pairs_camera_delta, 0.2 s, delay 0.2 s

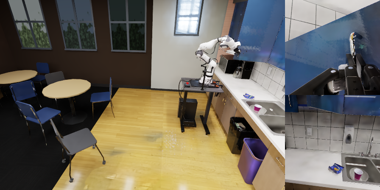R 1401 -604 2304, 73 40 55, -40 -41 82, 8. Camera 1165, 0 -89 -45

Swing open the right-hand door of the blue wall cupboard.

position x=-22 y=+25 z=-52 rotation rx=-0.9 ry=-5.5 rz=-0.2 grip=-3
